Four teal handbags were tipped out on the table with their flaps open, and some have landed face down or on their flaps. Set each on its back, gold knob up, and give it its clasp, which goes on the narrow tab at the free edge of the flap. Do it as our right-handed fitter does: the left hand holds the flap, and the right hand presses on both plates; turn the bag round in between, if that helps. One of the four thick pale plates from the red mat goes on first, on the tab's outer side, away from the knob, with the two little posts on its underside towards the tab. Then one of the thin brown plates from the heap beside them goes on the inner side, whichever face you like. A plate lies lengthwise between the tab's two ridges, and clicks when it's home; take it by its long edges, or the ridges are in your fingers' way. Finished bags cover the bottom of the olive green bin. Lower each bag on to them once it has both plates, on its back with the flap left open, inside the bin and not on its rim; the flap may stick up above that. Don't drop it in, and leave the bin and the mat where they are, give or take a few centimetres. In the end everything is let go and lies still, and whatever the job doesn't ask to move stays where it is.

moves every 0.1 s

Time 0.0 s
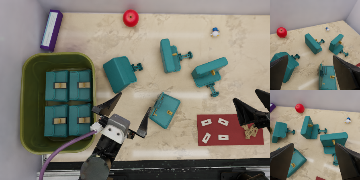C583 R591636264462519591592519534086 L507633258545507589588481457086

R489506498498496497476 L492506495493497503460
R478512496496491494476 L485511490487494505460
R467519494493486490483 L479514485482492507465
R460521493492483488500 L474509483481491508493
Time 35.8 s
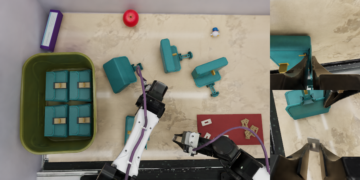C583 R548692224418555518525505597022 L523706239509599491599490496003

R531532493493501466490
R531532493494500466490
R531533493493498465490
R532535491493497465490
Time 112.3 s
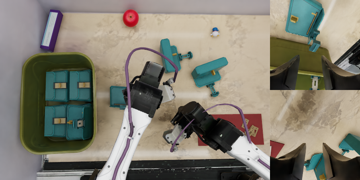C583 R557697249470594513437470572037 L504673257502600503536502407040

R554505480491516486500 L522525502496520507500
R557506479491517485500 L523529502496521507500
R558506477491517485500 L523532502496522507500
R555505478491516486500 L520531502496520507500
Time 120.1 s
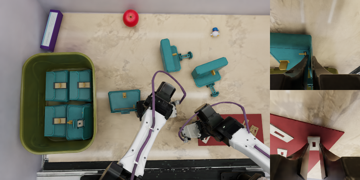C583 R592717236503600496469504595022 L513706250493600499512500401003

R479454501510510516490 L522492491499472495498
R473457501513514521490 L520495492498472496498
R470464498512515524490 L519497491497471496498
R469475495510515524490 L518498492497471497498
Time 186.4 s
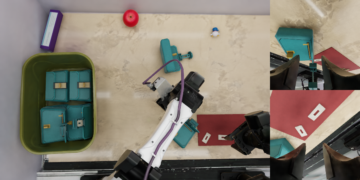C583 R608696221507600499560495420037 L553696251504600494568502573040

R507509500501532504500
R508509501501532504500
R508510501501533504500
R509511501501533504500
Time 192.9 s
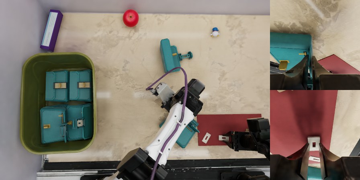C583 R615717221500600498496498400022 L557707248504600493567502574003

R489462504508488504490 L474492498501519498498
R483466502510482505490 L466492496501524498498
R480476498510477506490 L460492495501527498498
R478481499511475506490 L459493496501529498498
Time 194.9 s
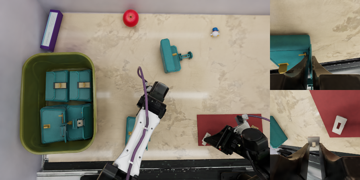C583 R585701223456583533576554464022 L524706238509599489599490496003

R473483509525474507490 L498497503
R473482509526475507490 L500497501
R473482509526475507490 L502497500
R473481510527476507490 L503498500
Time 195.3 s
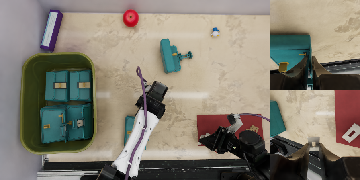C583 R578699223445576535578561491022 L523706239508599491599491495003

R473481510527476508490 L503499500
R472481509527476508490 L503499500
R472482509527476508490 L503499500
R472482509528476507490 L502499500
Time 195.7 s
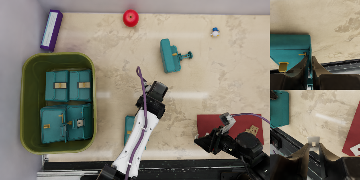C583 R572697223434566536575564518022 L523706239508599491600491495003

R472481508529477508490 L502499501
R472480508530477508490
R471478508530478509490
R471477509531478509490
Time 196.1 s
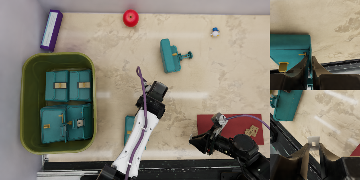C583 R566696223426558534567561541022 L523706239508599491600491495003

R471477509531479510490
R472477508532479510490
R472476507532480510490
R472474507533480511490
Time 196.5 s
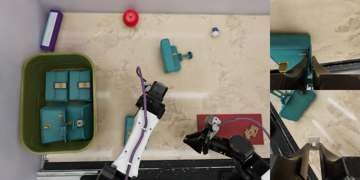C583 R559695224417547530553552567022 L523706239508599491600491496003

R471473507534481511490
R472473506534481511490
R471473506534481512490
R471472506534482512490
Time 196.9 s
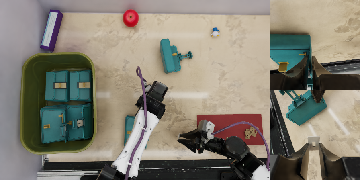C583 R552694224410536525538537585022 L523706239509599491600491496003

R469472506535482513490
R466470505535482513490
R461469505534483514490
R458467507531484514490
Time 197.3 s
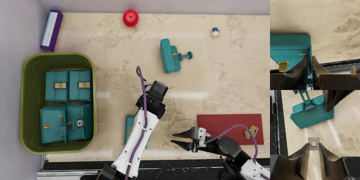C583 R544695223405528516523520595022 L523706239509599491600491496003

R458463510529486515490
R462462511523489514490
R468465509518492512490
R473470507514493510490
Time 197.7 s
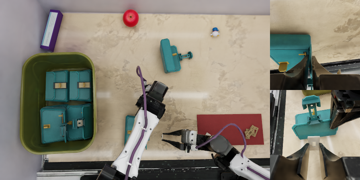C583 R535693224403521510512509599022 L523706239509599491600491496003

R477473506511495509490
R480476506509495508490
R482477505509496508490
R482476506509496508490
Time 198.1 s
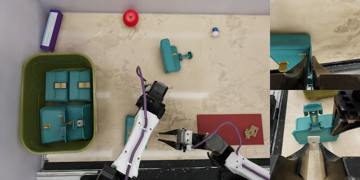C583 R532693225402519508509507599022 L523705239509599491600491496003

R482477505508496507490
R484477506508496507490
R487476505508497507490
R490479504507497507490
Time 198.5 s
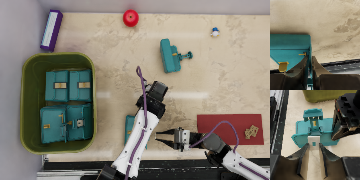C583 R529692225402518507508506599022 L523705239509599491600491496003

R492480504507498506490
R492480504507498506490
R492479504507498506490
R492479504507498506490
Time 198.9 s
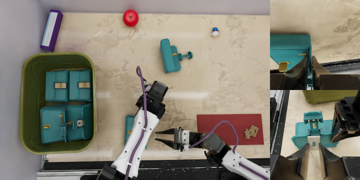C583 R528690226402517506507504600022 L523705239509599491599491496003

R494484502506499505490
R497489501504499503490
R500495500
R501497500
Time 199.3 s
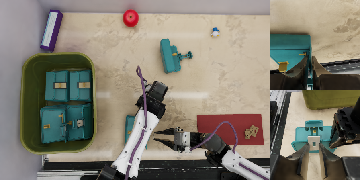C583 R527688226401513505505500600022 L523705239509599491599491496003

R501497501
R501498501
R501498501
R501498501
R501498501
hold
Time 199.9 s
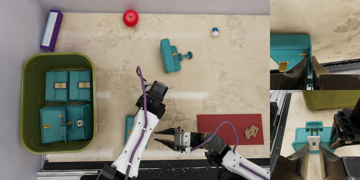C583 R527687226401512505505500600022 L523705239509599491599491496003

hold
R500502500
R500503500
R500503500
R498502501499501501490
R495502502499501502490
R492502502
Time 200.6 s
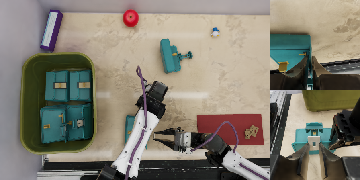C583 R527686226401511505505499600022 L523705239509599491599491496003

R490503503
R489506502
R489507501
R492507501
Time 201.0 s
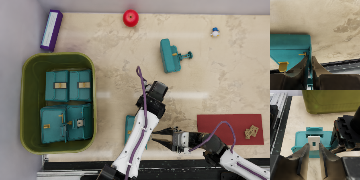C583 R524686226401510504504499600022 L523705239509599491599491496003

R494507502
R497507502
R497507502
R497507501
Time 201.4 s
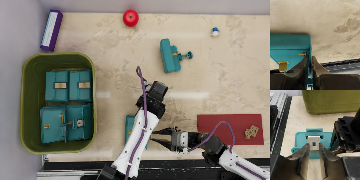C583 R523686226401510505504499600022 L523705239509599491599491496003

R497507501
R498507501
R499503501
hold
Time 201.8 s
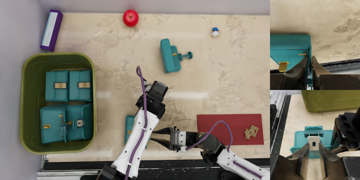C583 R523688226401511505506501600022 L523705239509599491599491496003

R500498501
hold
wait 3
R498500499
R497500499
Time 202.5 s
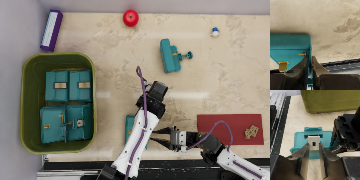C583 R523687226401510506506500600022 L523705239509599491599491496003

R495500499
R494502499
R493502499
R492502499500501501490
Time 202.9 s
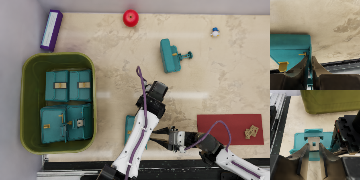C583 R521687226401510506506500600022 L523705239509599491599491496003

R492498499501501502490
R492494500502501504490
R493501498497501501490
R493507496493501498490
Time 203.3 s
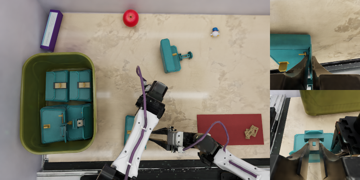C583 R520688226401509507507501600022 L523705239509599491599491495003

R491500498498501501490
R489492499504500504490 L502501500
R490496499505500502490 L503501500
R491499499505500500490 L504500500
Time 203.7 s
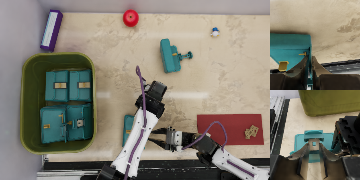C583 R519688226401508508508502600022 L522706239507599491600493495003

R492502498505499499490 L505500499
R492504498505499498490 L506500499
R491502497502499499490 L506500499
R491499497500500501490 L506500499499499497498
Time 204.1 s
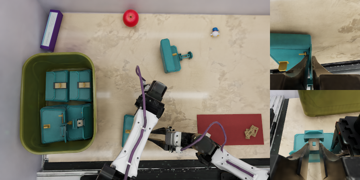C583 R518688227401508508508500600022 L521706239506599492600493495003

R491499497 L507500498499499497498
R492499497 L507500498499499497498
R492499496 L508500498499499497498
R492498496 L508499498499499496498
R493498496 L508499498499499496498
R493498496 L508499498499499496498
R493498496 L508499498499499496498
R493498496 L508499498499499496498
R493498496 L508499498499499496498
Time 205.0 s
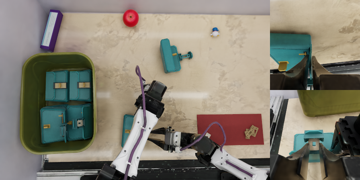C583 R518688227401508509509500600022 L521706240506599492600494495003

R493498496 L508499498499499496498
R493498496 L508499498499499496498
R493498496 L508499498499499496498
R493498496 L508499498499499496498
R493498496500499500514 L508499498499499496498
R493498496500499500511 L508499498499499496498
R493498496500499500510 L508499498499499496498
R495499497 L504500499
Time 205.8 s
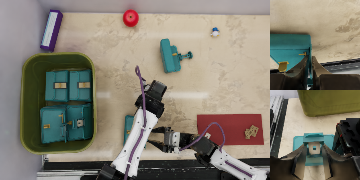C583 R517688226401509509509500600032 L523706239509599491600491496003

R495498498
R496498498
R497498498
R498498498
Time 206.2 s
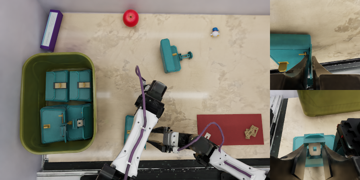C583 R516689226401510509510501600032 L523705239510599490599490496003

R511495498
R523493498
R538492496
R551490494502498502500 L497501500
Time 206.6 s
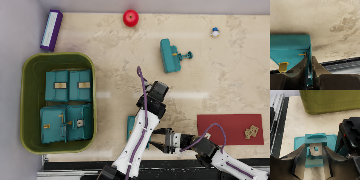C583 R520689225401510509509501600032 L526705239513599491599487497003

R553490495502499502500 L492501501500501503498
R553495496500502500500 L487501502500501505498
R552502494498505498500 L487501501500501505498
R556508495492509494500 L488501501500501505498
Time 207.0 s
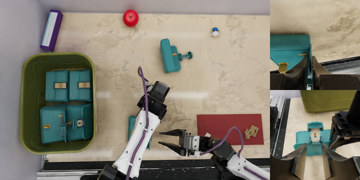C583 R533684224401507511511500599032 L527705239513599491599486497003

R559511498487513490500 L489501500500501504498
R547514500487511490500 L490501500500501504498
R547523500483513487500 L496500500500510503498
R549535499478515483500 L503498498500518503498
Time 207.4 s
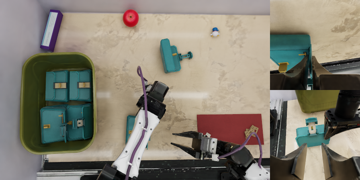C583 R544678225402509519519504598032 L524706239510599491599489494003

R557542498473519480500 L510497498500525502498
R560539498472521480500 L515495499501528502498
R559541497471522481500 L519495496501530501498
R560549496469522480500 L518495494501531501498
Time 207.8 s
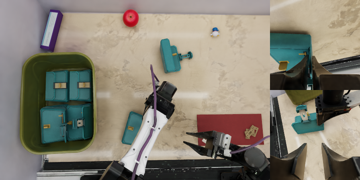C583 R556678226408521533537516592032 L527705238504599489595493470003

R559550495468523480500 L517496493501531501498
R559546495469523480500 L516497493500531501498
R556538495471523482500 L515498493501530500498
R555532496472523484500 L515498493501530500498
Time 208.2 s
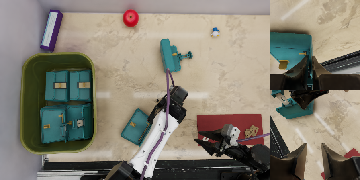C583 R570683228420541544557528577032 L530705236500599489583494444003

R554531494473523485500 L515498491501530500498
R554531492473524485500 L515498491501531500498
R553529490474524486500 L515498490501531500498
R553527490474524487500 L514498490501531500498
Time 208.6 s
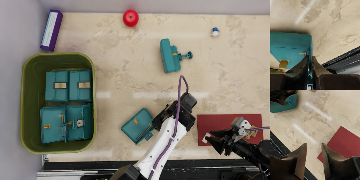C583 R580686229433556549573534560032 L532705234497600491566495425003

R553526490475525488500 L513498489501530500498
R552525489475525489500 L512498488501530500498
R550524487475524490500 L510498487501530500498
R549523486475524490500 L508498485502531500498
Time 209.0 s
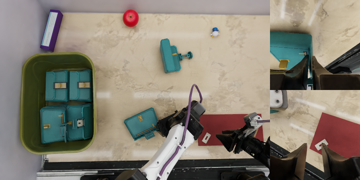C583 R595688231452570553588535533032 L535705230492599493539497408003

R548522486475524491500 L506498484502531499498
R546523485475524491500 L506495484502531498498
R546522484475525492500 L508491486503530496498
R545520483475525493500 L507492485503530496498
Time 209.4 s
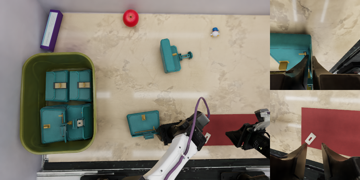C583 R606690232469582549594533506032 L534706226489599496512497401003

R545519482475525493500 L507493485503530496498
R544517482476525494500 L506493485503531496498
R543517481476525495500 L506492486503531495498
R543516480476525495500 L505493487503531495498
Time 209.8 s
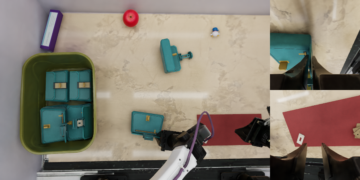C583 R618692233483590540594527479032 L534706222489599500483498401003

R542515479475525496500 L504493487503531495498
R541514478475524497500 L504493488503531495498
R541514477474524498500 L503494488503531495498
R540514475474524498500 L502494488503531495498
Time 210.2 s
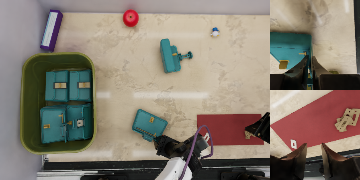C583 R630694234493596528587519454032 L532706218491600504456499410003

R539516474473524499500 L501494489503531495498
R538517473473524499500 L501494489503531495498
R531528473476520500500 L501494491502529494498
R523535473480515500500 L502495492502526495498
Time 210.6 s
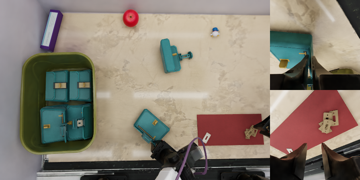C583 R641699234499599512576508435032 L529705215494600506434501425003

R514537473483511501500 L503495494502522495498
R509530475487508501500 L505496495501517495498
R505522474489506501500 L504497494501519495498
R502515473490505501500 L502497493501523494498
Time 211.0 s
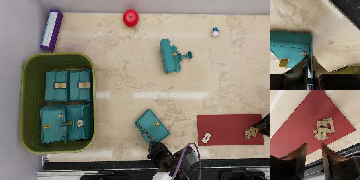C583 R645705235500600507572505431032 L527705214495600507422501438003

R500511473491504502500 L499497492502528494498
R499511471490504502500 L499497492502530494498
R498511470490503503500 L500498493501530494498
R498511470489503503500 L502499494500527494498
